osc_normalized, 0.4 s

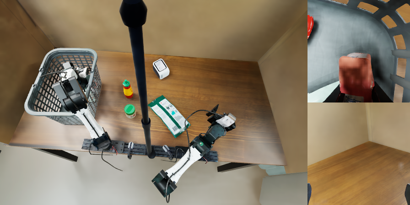R 201 -395 194, 85 -52 -3, -52 -83 -18, 102. L 385 429 63, 40 -22 -89, 19 -93 31, 19. Camera -194 -28 988, 47 3 -88, 9 -100 2

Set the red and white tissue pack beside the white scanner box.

[0.000, 0.000, 0.000, 0.000, 0.000, 0.000, -1.00, -0.021, 0.031, 0.080, -0.001, -0.010, 0.011, 0.86]
